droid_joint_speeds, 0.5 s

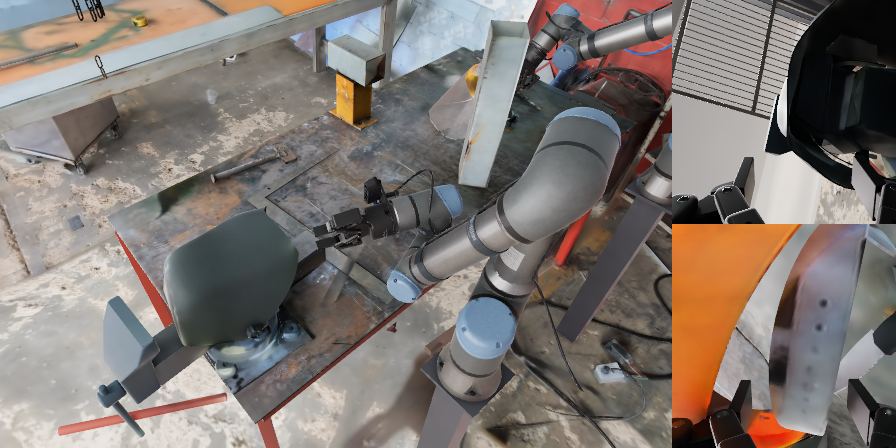R joints -81 -106 -110 -35 122 66, 589 -394 163, 18 57 -80, -73 -47 -50, 66. L joints -71 -87 -152 49 135 65, 342 678 325, 43 90 -12, 23 -23 -95, 68. Camera -215 1074 1085, 54 -43 -72, -64 -77 -2

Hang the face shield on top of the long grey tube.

[0.00, 0.00, 0.00, 0.01, 0.00, 0.00, 1.00, 0.00, 0.00, 0.00, 0.00, 0.00, 0.00, 0.23]
